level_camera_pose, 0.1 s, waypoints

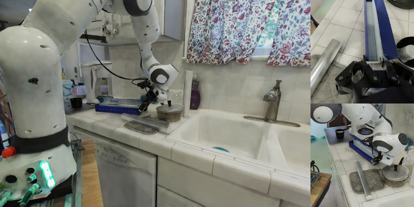R -92 285 941, -58 80 16, 26 -1 97, 45. Camera 306, 0 24 97, 100 -2 0
R477571485442580516526499597045

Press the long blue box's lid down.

R477571485442580516526500597005
